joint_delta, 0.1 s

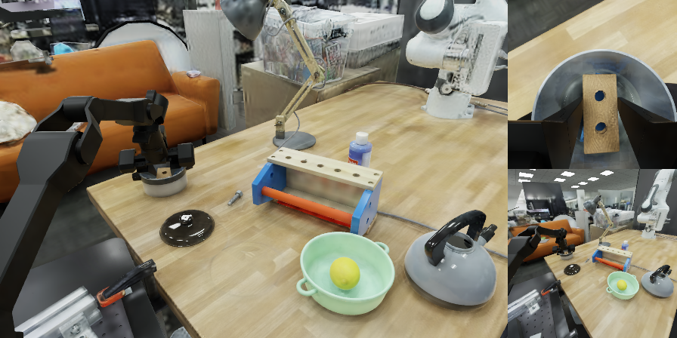R joints 38 154 133 -42 -6 -12, 474 395 40, 29 37 -88, 78 -63 0, 38. Camera 96 -318 471, 63 61 -49, 68 -74 -5

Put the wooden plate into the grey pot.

R500500501500500500496
